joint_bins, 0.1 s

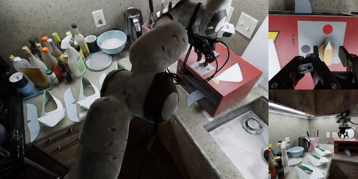R joints -20 48 -20 -56 16 102 19, 657 -399 220, 0 0 -100, 82 57 0, 42. Camera -11 -174 862, 60 13 -79, 8 -99 -10

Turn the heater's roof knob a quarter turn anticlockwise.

128 128 128 128 128 128 128 124
